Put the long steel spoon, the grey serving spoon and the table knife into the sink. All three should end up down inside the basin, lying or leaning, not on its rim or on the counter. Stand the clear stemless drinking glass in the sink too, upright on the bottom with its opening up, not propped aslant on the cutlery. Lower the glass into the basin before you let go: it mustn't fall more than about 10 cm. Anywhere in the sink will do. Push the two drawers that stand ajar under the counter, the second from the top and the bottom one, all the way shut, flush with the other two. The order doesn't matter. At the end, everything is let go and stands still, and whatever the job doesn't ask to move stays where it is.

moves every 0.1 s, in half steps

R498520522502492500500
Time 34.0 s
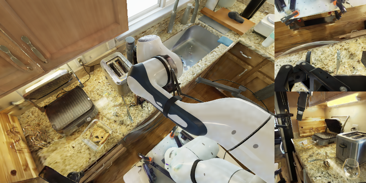C563 R517658310509596472410495456088e577583232

R497538546502484502500
R495558568504476503500
R500552561502480500500
R500554563502478500500
R499554569504474501500
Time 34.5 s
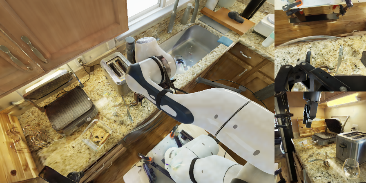C563 R516665318509596474415494448088e573582238

R498556577506470501500
R498540561506476501500
R498542562506476501500
R497542570506472501500
R497546581508468501500
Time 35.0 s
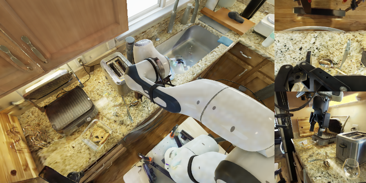C563 R515677330511597478424494435088e568581246

R497536566506476499500
R497538570504474499500
R494540576504472501500
R494546586506468501500
R497534570506474501500
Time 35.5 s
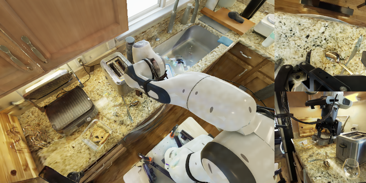C563 R515686342512598483435495424088e562581255

R498536573506478499500
R498536579506482501500
R498540589508482501500
R498530575506486501500
R501532579506484501500
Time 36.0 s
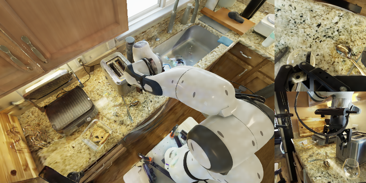C563 R515693353512598487442496419088e557582263

R503532585508482501500
R503536596510480504500
R506528578508484501500
R507532572506486501500
R506532566506488501500
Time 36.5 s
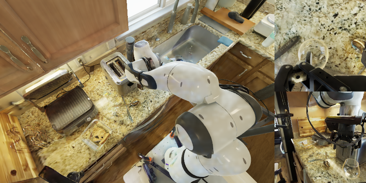C563 R515701366511599492450499414088e552585272

R504532563506488503500
R504526553504490503500
R501524543502492502500
R499522534
R496520528
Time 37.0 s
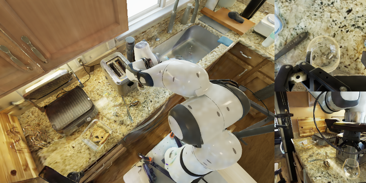C563 R516707372511599494453500411088e548587278

R496518526
R496514524
R496514524
R497514522
R495512521
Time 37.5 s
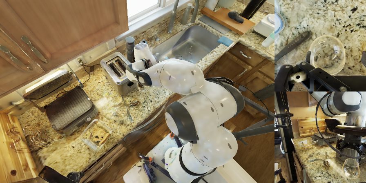C563 R516710374512599494454501411088e547589280

R495508517
R494502515
R494498515
R494496513
R494496513
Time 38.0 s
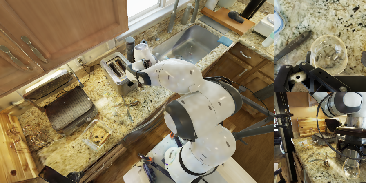C563 R516711375512599495454501411088e546589281

R494498511
R496498510
R499500508
R497500504
hold
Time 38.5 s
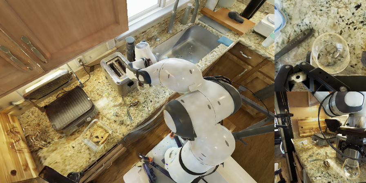C563 R516711377510599494454500411088e546589282

hold
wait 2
R489504502501500504500
R481508507505500507500
R485508508503500507500
R493506503
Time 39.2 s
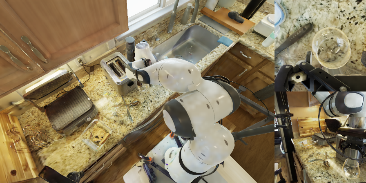C563 R513712378507600496454500411088e546590282

R500520498
R502534498
R502542498
R503544496
R503536492
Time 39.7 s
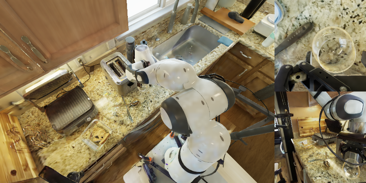C563 R513717379507600496454500411088e544591285

R503524492
R504514490
R504506490
R504502490
R504502490
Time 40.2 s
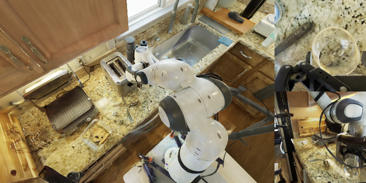C563 R513720379507600496454500411088e543592286

R504502490500500500460
R506502491500500500460
R504500490500500500460
R503500492500500500460
R503500492500500500460
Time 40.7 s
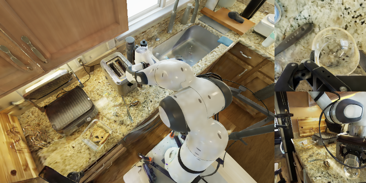C563 R513720379507600496454499411076e543592286

R503500492500500500460
R503500492
R503500492
R503500494
R503500496
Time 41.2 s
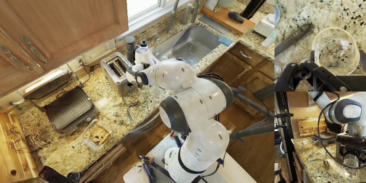C563 R513720378506600496454499411077e544592285

R505482497
R507466497
R524432488
R542400478
R539408482
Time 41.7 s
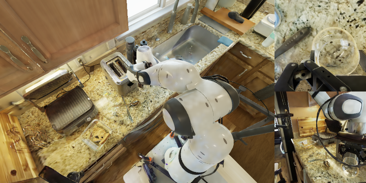C563 R515716376506600495454498411077e546590283

R530428487
R521458493
R514480500501498494490
R511488506501498494490
R511488510501498494490
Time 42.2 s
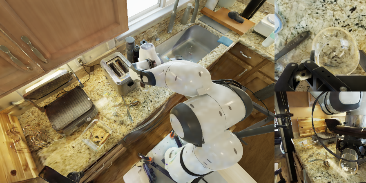C563 R518709373505600496454498411077e550587278

R509488509
R505488509
R501488508
R495490505
R493494503
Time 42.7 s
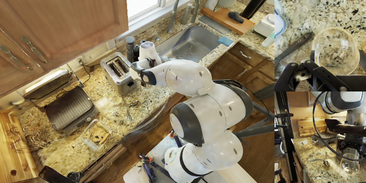C563 R519707375506600496455499411077e550587278

R496498501
hold
hold
hold
hold
hold
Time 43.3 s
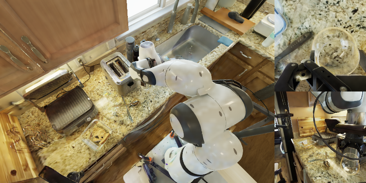C563 R519707375506600496455499411077e550587277

hold
R530472478504486499490
R558442455509472497490
R588410443512460500490
R606390432512452502490
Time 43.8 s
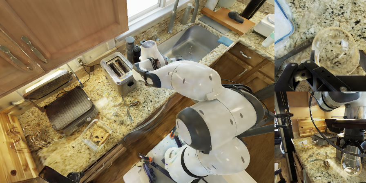C563 R526700373511599501465504406077e555584271

R612386443512450504490
R610394459512448504490
R590420480511444506490
R572442495509442506490
R557458509508440503490
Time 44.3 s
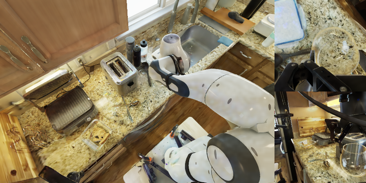C563 R544683369507599509492510401077e568581253

R553464521506440503490
R553464533506440503490
R556456545508440503490
R553450559509442506490
R550448567509442506490
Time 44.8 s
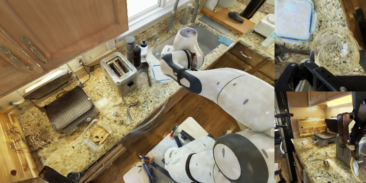C563 R558675376503599514530512406077e572581251

R528462553507458507490
R523470560505456507490
R523478569503452507490
R531484582503446505490
R542488592503444505490
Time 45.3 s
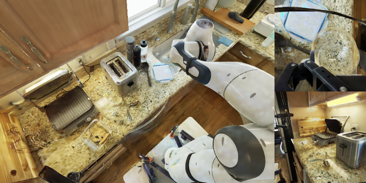C563 R566669385495598517556517419077e572581255

R545498598502450502490
R544504602500458500490
R530508590500470498490
R528516592499484496490
R528524594497496495490
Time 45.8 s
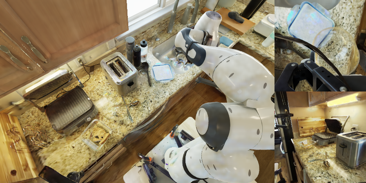C563 R575670398493598516570516430077e566583269

R535530599495502495490
R533526584497502495490
R537534587495502495490
R536542589495504495490
R540546593494506497490
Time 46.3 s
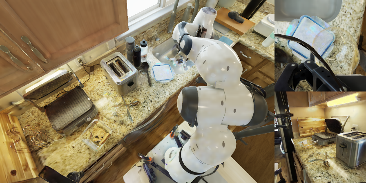C563 R581675410498599512566511426077e558589285

R531542582
R529548584496502497490
R527554585496502499490
R528560592496504499490e508578601
R524552579e513568585
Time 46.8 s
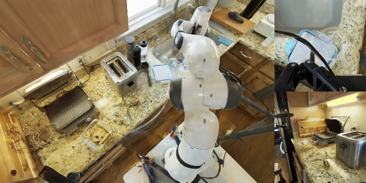C563 R586682420502600509563506423077e554598298

R526558579498504502490
R526562579498508502490
R527568585496510501490
R521560574498508502490
R519572572498508502490
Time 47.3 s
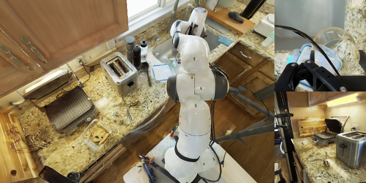C563 R592692432506600505559501420077e556611312

R518584568498510502490
R518592568498512502490
R512574555499508504490
R510580548501506504490
R507588542503506507490
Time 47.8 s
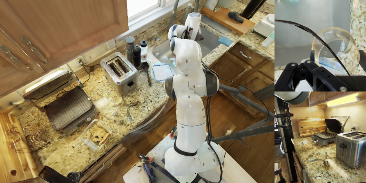C563 R595704439510599502555496416077e558624321

R506584537503506509490
R505594533505506509490e530562529
R505604531505508509490
R506598527507506507490
R506602523505506507490
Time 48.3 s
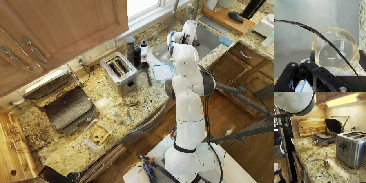C563 R595719441509600501551496414077e560632325

R505604519505508505490
R501596516505508507490
R501602516507508507490
R499606516507508507490
R502600514507506509490
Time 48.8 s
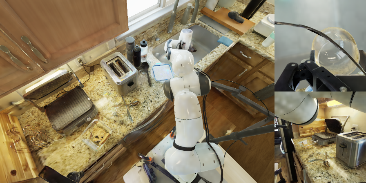C563 R595733441510599500548495413077e560638327

R500604512507508509490
R502608511507508509490
R502598512507508507490
R504604513507510507490
R504606515507510507490
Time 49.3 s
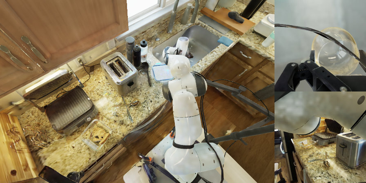C563 R594751440511599500545495411077e560647329

R503596517507510509490
R505592519507510509490
R509588522507512509490
R510582524509514509490
R510578524509514509490
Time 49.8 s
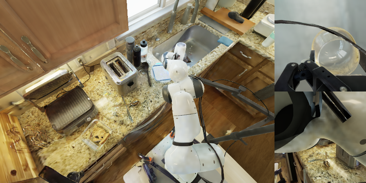C563 R595764440511599499539495408077e562657331

R511570522507512509490
R507554519507510509490
R505548517507508509490
R504542513505508509490
R504540511504508511490
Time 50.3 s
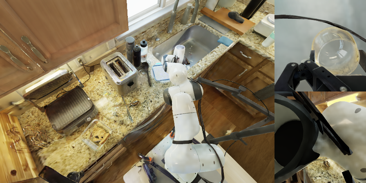C563 R596770442511599501535497406077e565665331

R505540509502508511490
R507542509502508511490
R507542509503510509490
R507542507505508509490e542562491
R507536505505506509490e534548491
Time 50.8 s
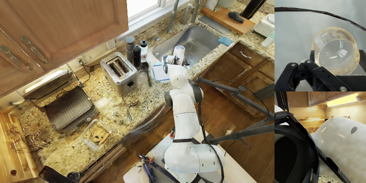C563 R596774443510599501531497405077e568672330

R508528503503504509490
R510520504503502507514
R510518502503502505512e521522495
R510520500501502504512
R509520497501502504509e517516497
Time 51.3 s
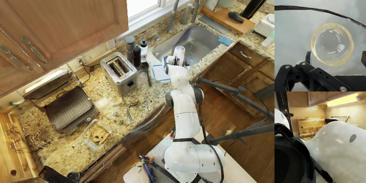C563 R596775444509600501530498405088e570675330

R510518500e515516496
R509516497
R504510501
R498506502
R493502503
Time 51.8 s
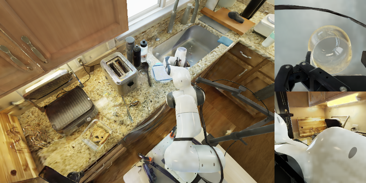C563 R597777444507600501530499404088e572677329

R493500503
hold
hold
hold
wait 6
R504476499498502489500
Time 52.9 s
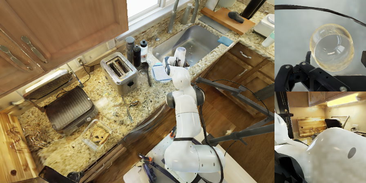C563 R597777444508600502530500405088e571677329

R506450501495506479500
R500428500494506473500
R492410497492506474500
R476384484490500488500
R466364472488492500500
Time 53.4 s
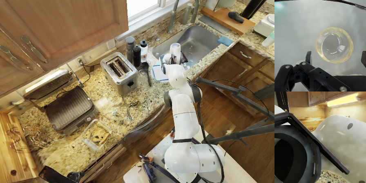C563 R595765448522598503529497404088e566670330

R458348461486488510500
R449338449484484514500
R441340440483482518500
R433346437483480518500
R421364423484478522500
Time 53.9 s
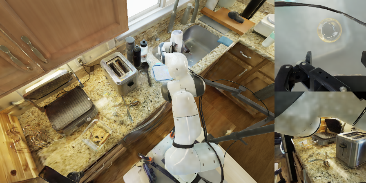C563 R586736446517599501537495407088e558646329

R409380409484478524500e472338445
R409420396484486526487
R413450387483492530487
R419474384483496530488
R441486401486496524500
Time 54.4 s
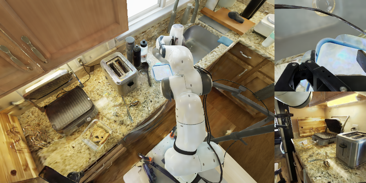C563 R572723434505600496541494409075e554626322

R440492405488498524491
R434494408492498527491
R424494405493500531491
R436492419496500528500
R436488417496500528491
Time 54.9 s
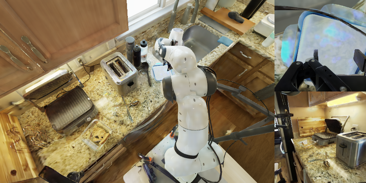C563 R562725422495599490539492408066e553617316

R433488414496500528491
R425488409495500530491
R437488423498500526500
R435486423498500526490
R432486418498500528491
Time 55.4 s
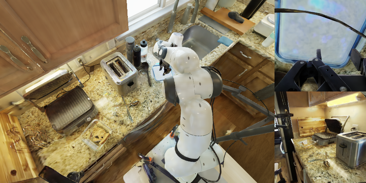C563 R553726410484598486538493408053e552610311

R425486411497502530491
R437486425500502526500
R437484423500502526490
R434482421500502528490
R427482413497502530490
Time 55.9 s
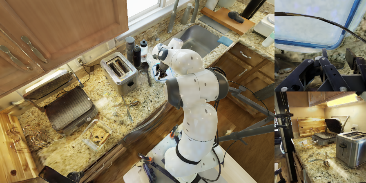C563 R542727398473595483536493407038e553604306

R439480427500502526500
R437480427500502526490e518456452
R433478426500504526490
R426478419499504530490
R444478432500504526500
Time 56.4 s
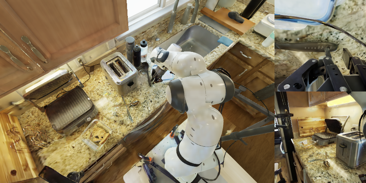C563 R532727388463591480534493406028e553600301

R446476431503504521500
R443474428506506515500
R431472422508508513500
R442472432506506511500
R439472427507508509500
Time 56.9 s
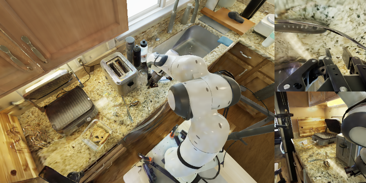C563 R521727376457588481532496406028e553595294

R437470425505510509500
R430472420505512509500
R444472432503510509500
R442470430503512507500
R440470430503514507500
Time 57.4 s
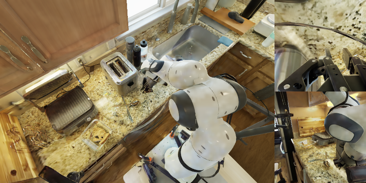C563 R510726366456588484529497404028e552591286

R433468422503514509500
R444470432503512507500
R444470432503512507500
R442470430503514507500
R435470425503516509500
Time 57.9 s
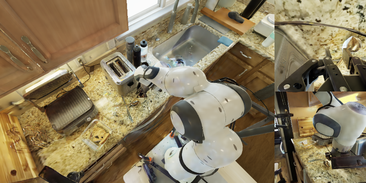C563 R500724356454588486524498403028e551588280

R450474435503514507500
R451480438503512507500
R456484444503512507500
R458488449503512507500
R463488456503510507500
